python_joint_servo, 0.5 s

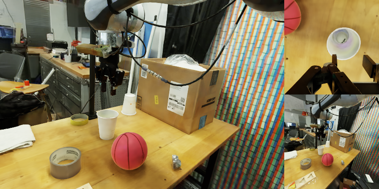R joints 5 22 -4 -85 0 107 79, 676 16 203, -1 0 -100, 98 21 -1, 45. Camera 122 364 407, 69 -66 -30, -67 -74 10
arm.servo_j([0.085, 0.390, -0.072, -1.491, 0.001, 1.863, 1.377])
arm.gripper.move(0.045)

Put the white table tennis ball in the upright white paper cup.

arm.servo_j([0.090, 0.386, -0.079, -1.494, 0.001, 1.862, 1.377])
arm.gripper.move(0.044)
